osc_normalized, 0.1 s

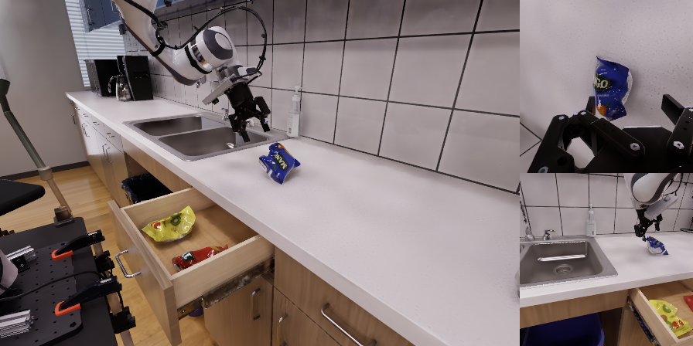R 688 58 113, 13 -49 -86, -22 83 -51, 87. Camera 193 -618 339, 55 74 -38, 80 -60 1

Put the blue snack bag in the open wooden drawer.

[0.014, -0.002, -0.006, -0.004, -0.008, 0.003, -1.00]
